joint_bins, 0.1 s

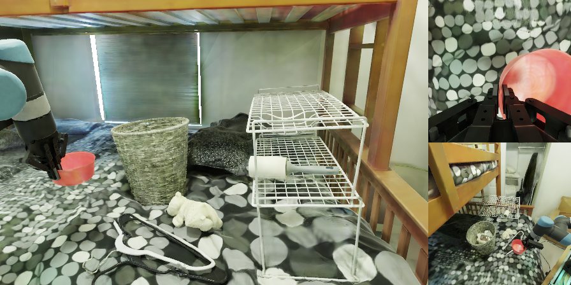R joints -161 -104 132 -130 -85 -108, 320 274 234, 17 16 -97, 77 59 23, 5. Camera 232 -476 511, 58 76 -30, 79 -61 -1

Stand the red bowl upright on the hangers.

131 140 135 109 127 131 0
